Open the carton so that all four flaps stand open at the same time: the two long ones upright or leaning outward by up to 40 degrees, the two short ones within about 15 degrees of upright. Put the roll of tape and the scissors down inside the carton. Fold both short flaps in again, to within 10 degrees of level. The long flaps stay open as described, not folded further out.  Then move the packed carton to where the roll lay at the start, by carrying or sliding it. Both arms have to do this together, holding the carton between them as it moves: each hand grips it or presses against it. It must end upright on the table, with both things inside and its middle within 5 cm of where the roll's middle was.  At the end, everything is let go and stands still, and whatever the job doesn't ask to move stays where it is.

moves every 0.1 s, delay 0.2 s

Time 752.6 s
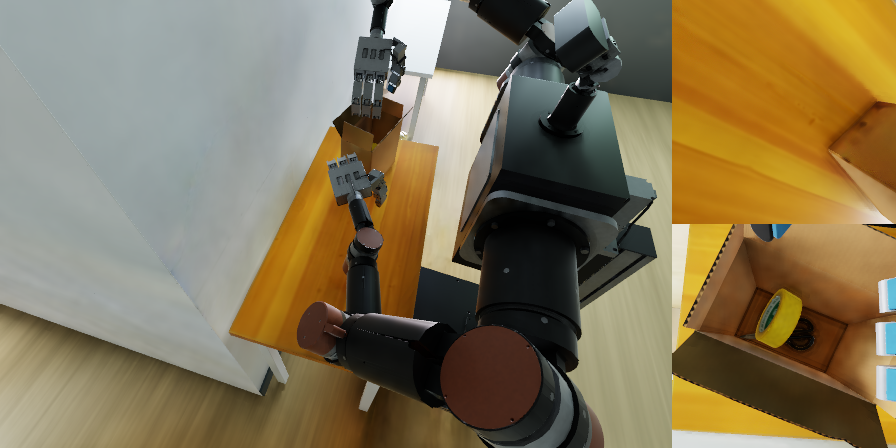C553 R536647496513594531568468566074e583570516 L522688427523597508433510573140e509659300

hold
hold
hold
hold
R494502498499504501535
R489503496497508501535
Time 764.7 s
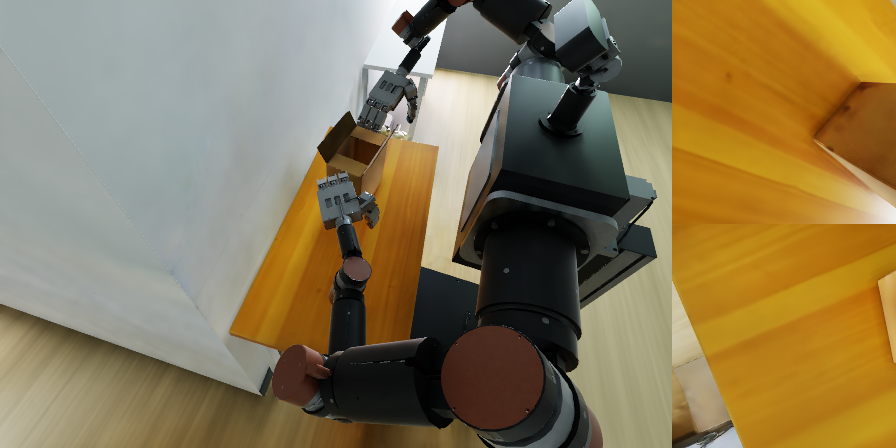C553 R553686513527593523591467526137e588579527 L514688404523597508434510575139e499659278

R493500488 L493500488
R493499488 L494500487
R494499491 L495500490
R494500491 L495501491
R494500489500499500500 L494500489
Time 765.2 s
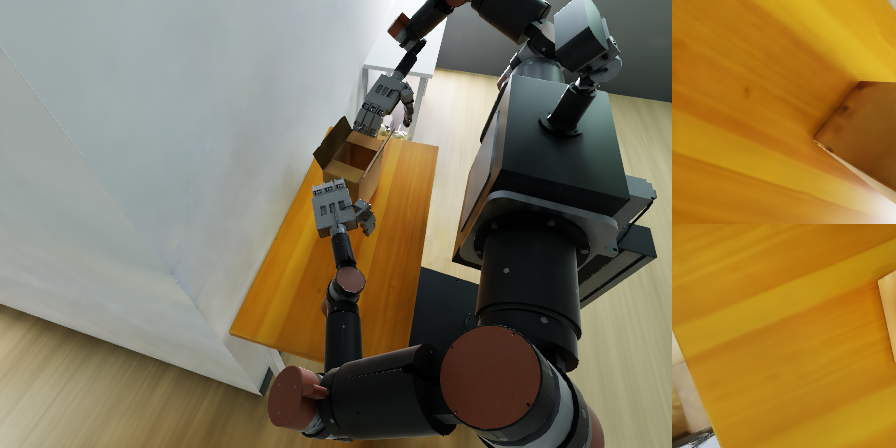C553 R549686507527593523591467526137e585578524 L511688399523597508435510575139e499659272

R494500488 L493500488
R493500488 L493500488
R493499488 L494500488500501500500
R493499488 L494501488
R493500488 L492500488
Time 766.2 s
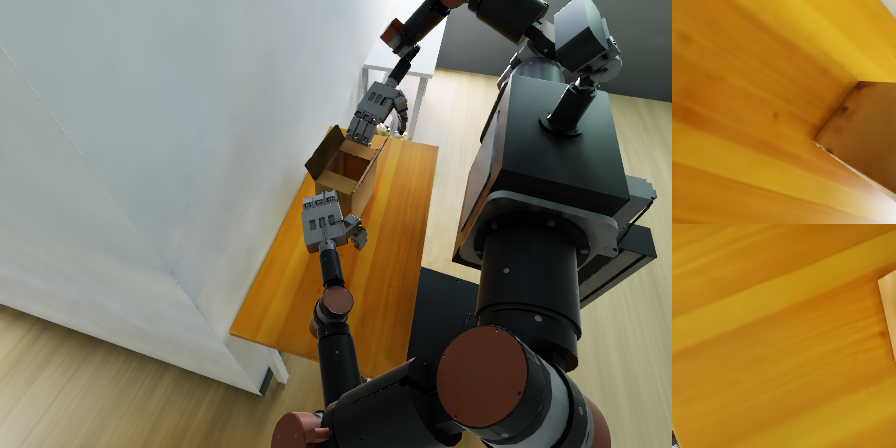C553 R543686496527593523590467527138e581577518 L505688386523597507436510576139e502663260

R494500488 L493501488
R493500488 L494501488
R493500488 L494500488500501500500
R495500490 L495500491
R495500490500499500500 L494500491
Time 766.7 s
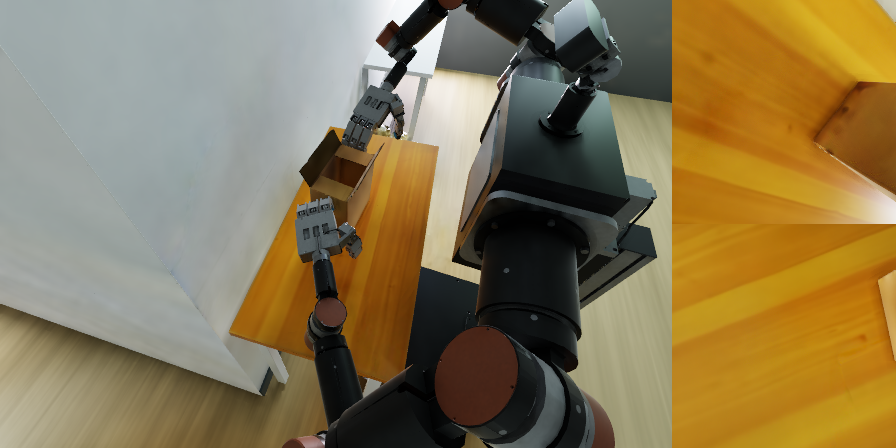C553 R539686489527593523590467528138e579576514 L501688380523597507436509576139e505664254

R494500489 L494500489
R494500488 L494500488
R494499488 L493500488
R493499488 L493500488
R493500488 L493500488
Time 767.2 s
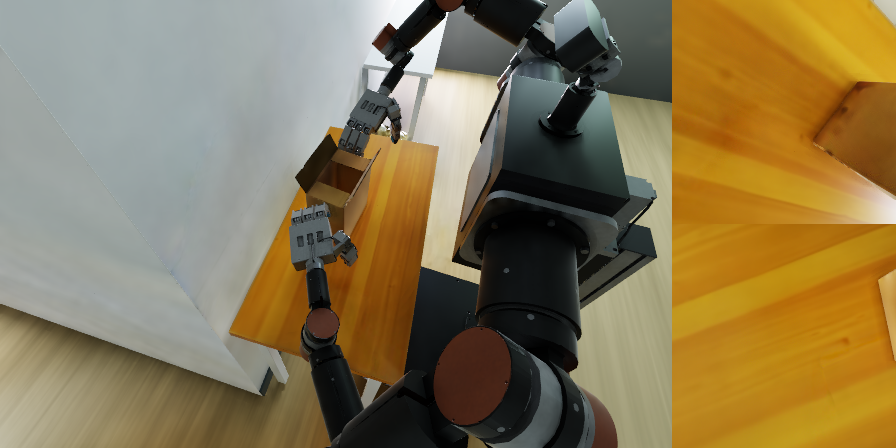C553 R536686483527593524590467528138e577576511 L498688374523597507437509577139e507665249

R494500488500499500500 L494500488
R495500490 L495500491
R495500490 L495501491
R494500489 L494500489500501500500
R493500488 L493500488
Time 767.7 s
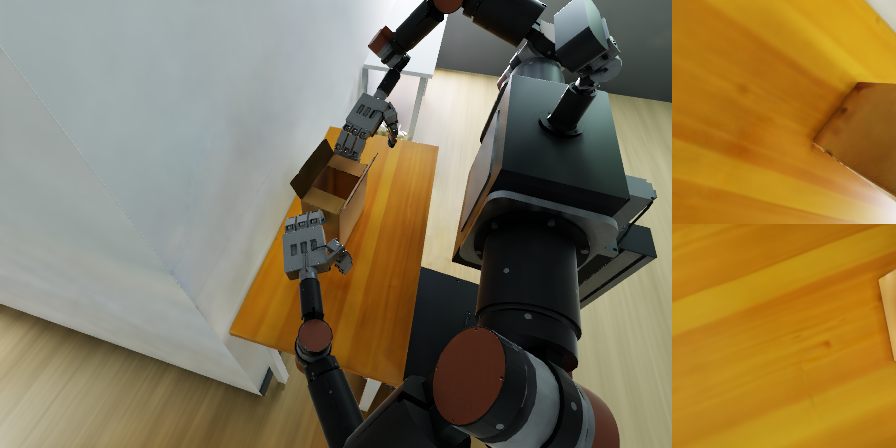C553 R533686478527593524590467529138e575576507 L495688368523597507436509577139e508665245

R493500488 L493500488
R494500488500499500500 L494500488
R494500488 L494500488
R493500488 L493500488
R495500490 L495500491
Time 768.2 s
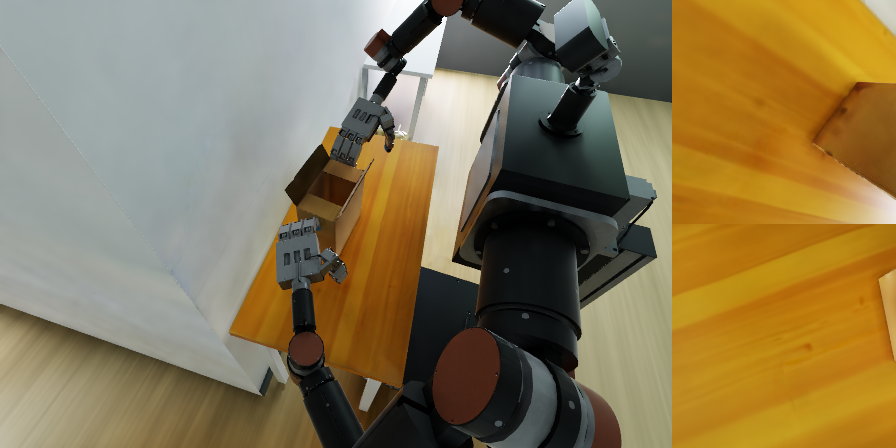C553 R529686471527593524590467530138e573576503 L491688361523597507437509577139e510665241

R495500490 L495500491
R494499488 L494500489500501500500
R494499488 L493501488
R493500488499499501500 L493500488
R493500488 L494500488
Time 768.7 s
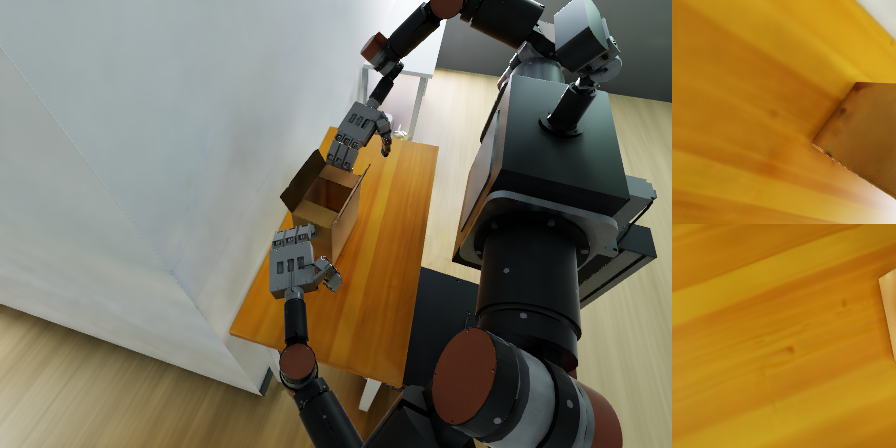C553 R526686465527593524590467530138e571576499 L488688355523597507438509578139e511664237

R494500488 L493500488
R494500488 L493500488
R495500490 L495500491
R495500490 L495501491
R494500488 L494501488500501500500
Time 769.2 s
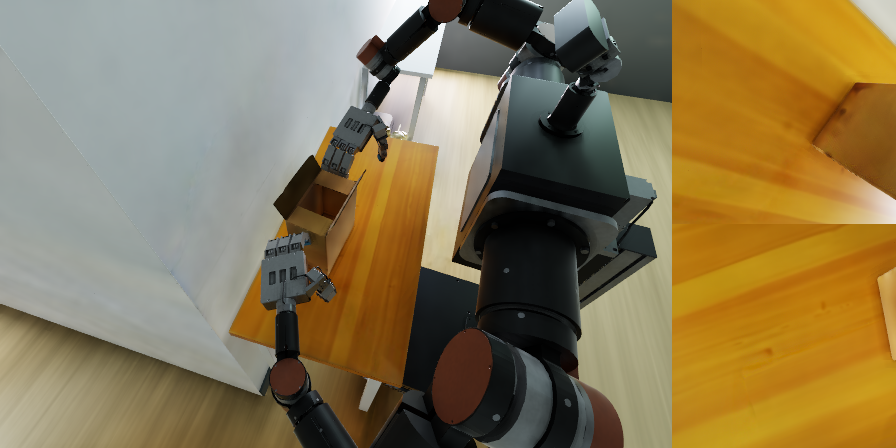C553 R522686459526594524590468531138e569577495 L484688349523597507438509578139e512663233

R494500488500499500500 L494500488
R494500488 L493500488
R493500488 L493500488
R493500488 L493500488
R494500488 L494500488
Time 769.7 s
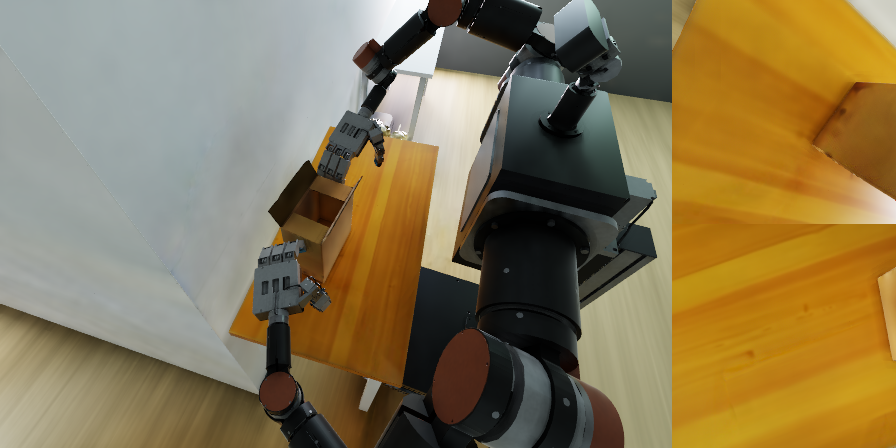C553 R519686452525594524589468531138e568578491 L481688342523597507439509578139e512661230

R495500490 L495500491
R495500490 L495500491
R494499489500499500500 L494500489
R494499488 L493500488500501500500
R494500488 L493500488
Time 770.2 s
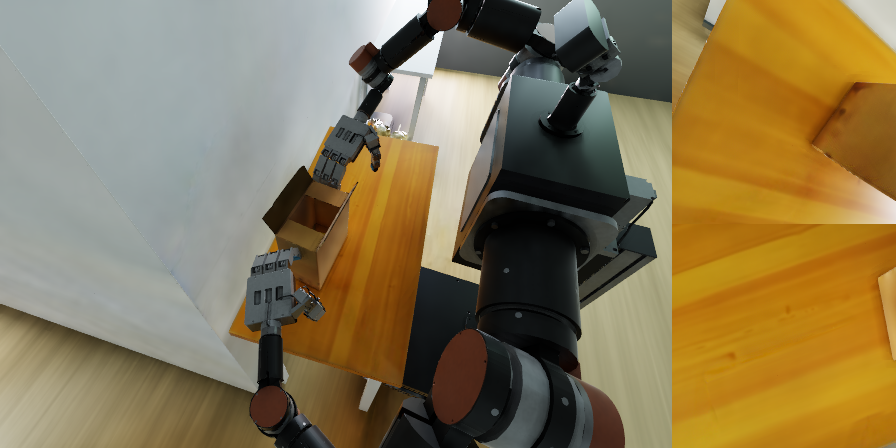C553 R516686447525594524589468531138e567579488 L478688337523597507439509578139e513660228

R493500488 L493500488
R493500487 L494500488
R494500487e498504500 L494500488
R495500490e498503503 L495500491
R495499490 L494501491
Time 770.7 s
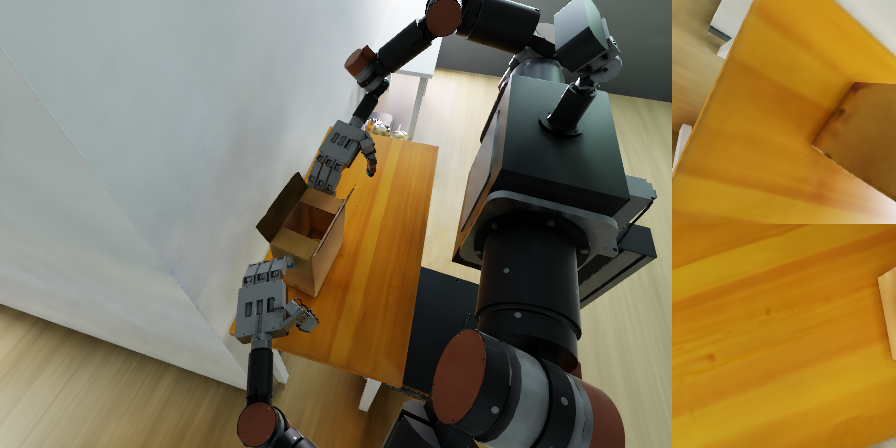C553 R512686440525594525589468532138e566581483 L474688330523597506439509579139e513658225

R494500489500499500500 L494500489e501503501
R494500488 L494500488500501499500e501503502
R494500488 L493500488
R494500488 L493500489
R494500488e497506499 L493500489
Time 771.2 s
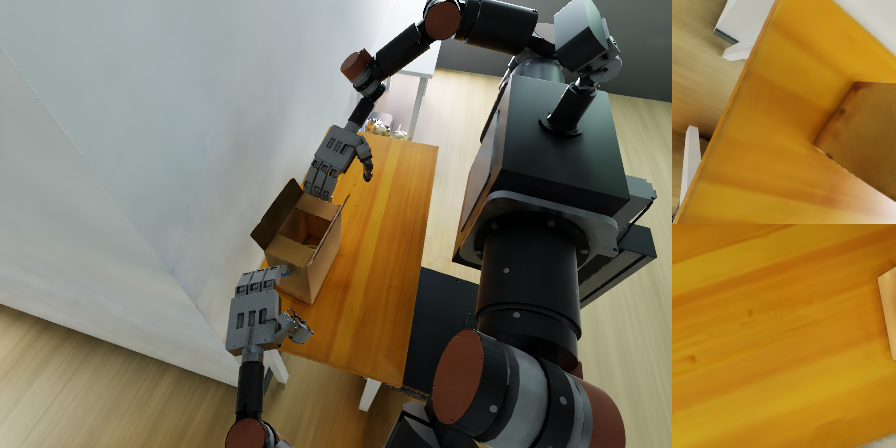C553 R509686435525594525589468533138e565583482 L472688324524597506440510580139e513658225

R493500488e497506500 L493500488
R495500489 L495500491
R495500490500499500500 L495500491e501504503
R494499489 L494500489e501505503
R494500488 L493500488
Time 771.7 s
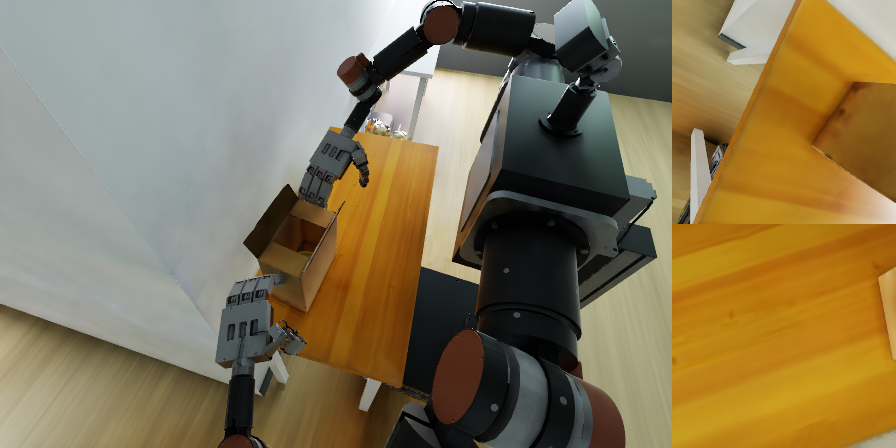C553 R506686428525594525589467533138e563585479 L468688318524597506440510580139e512657224

R494501488e497507498 L493500488500501500500
R495501489e497507500 L494499490
R495499490 L495499492
R500499500 L496500491
R504500508 L497500490e502504501
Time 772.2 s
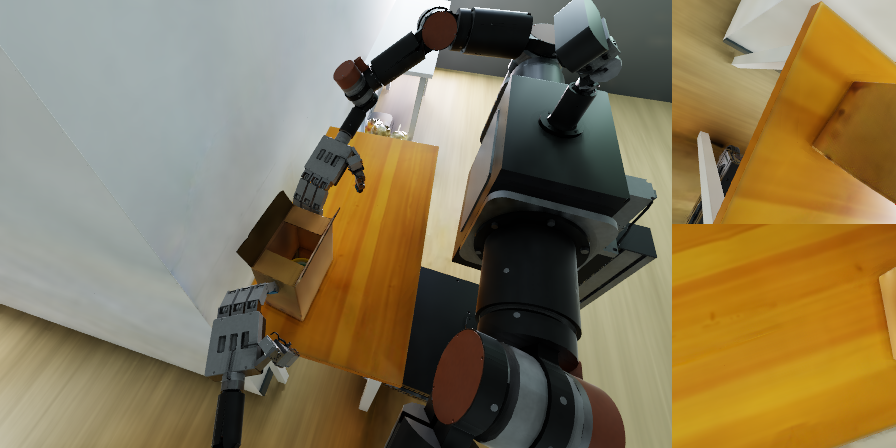C553 R503686423525594525589467533138e562587477 L465688312524597506441510580139e512657224

R504500509 L497500490e502505501
R504496509 L498497490
R504493509e502493514 L500493489
R504492510e503493515 L500492489
R504491509 L500493489
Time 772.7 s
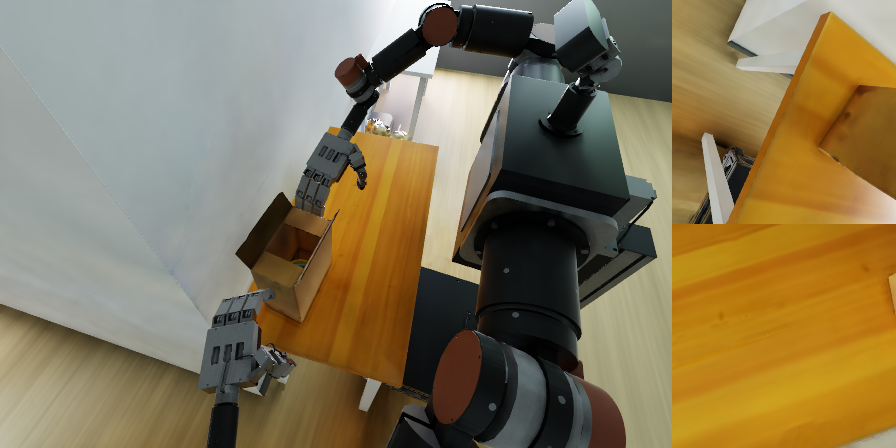C553 R505685427525593525588467533140e563585480 L464687307524597506441510580140e512657224

R505492510 L500493489
R505492510 L500493489e503502497
R503493507 L500494491e503505500
R501497503 L499498496
hold
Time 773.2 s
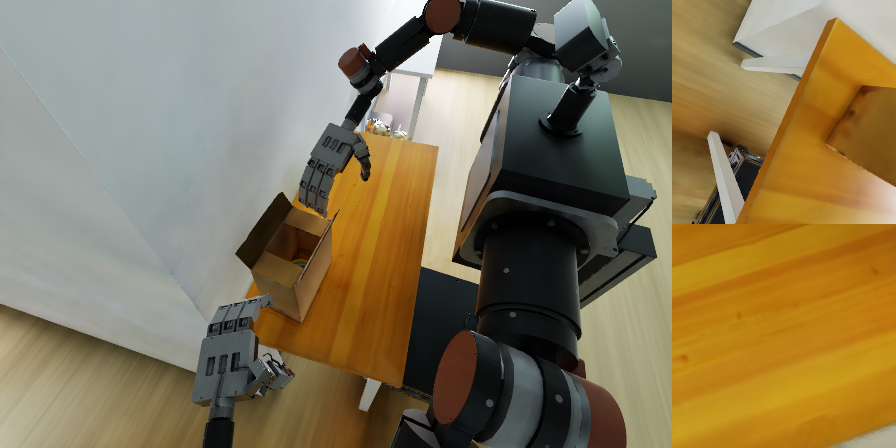C553 R507681432525594525588467533140e565581485 L464682301524597506441510580140e513655221

hold
hold
hold
hold
hold
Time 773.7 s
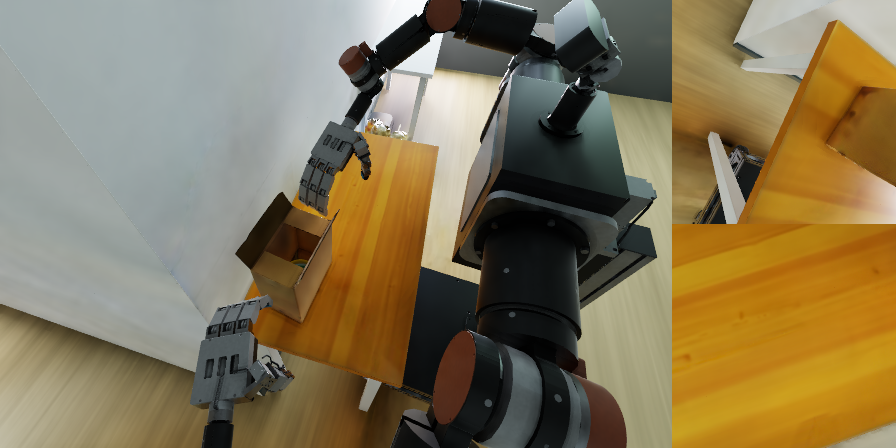C553 R508681432525594525589467533140e565581485 L464682300524597506441510580140e513656221

hold
hold
hold
hold
hold
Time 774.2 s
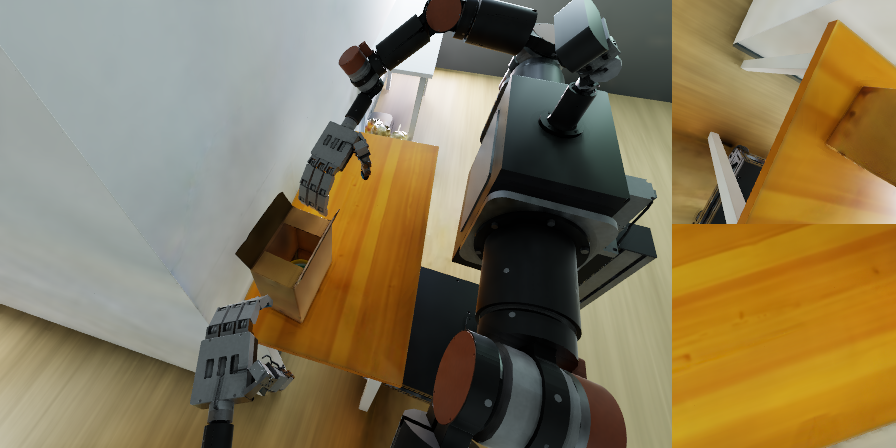C553 R508681432525594525589468533140e565581485 L464682300524597506441510580140e513656221

hold
hold
hold
hold
hold
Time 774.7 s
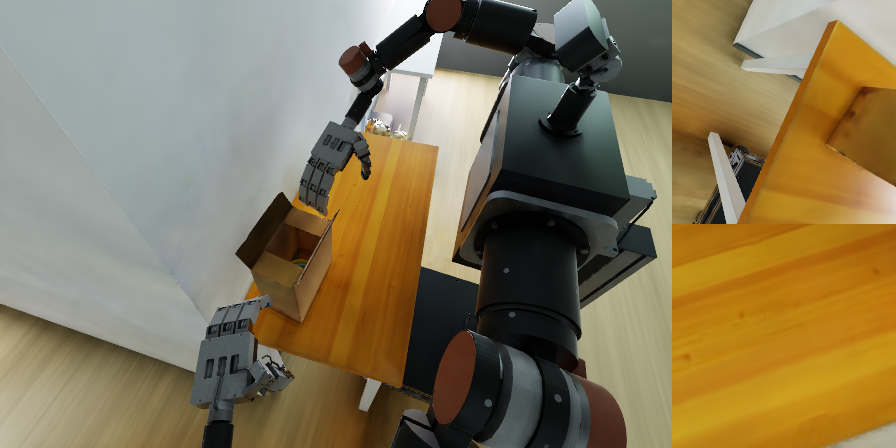C553 R508681432525594525589468533140e565581485 L464682300524597506441510580140e513656221

done
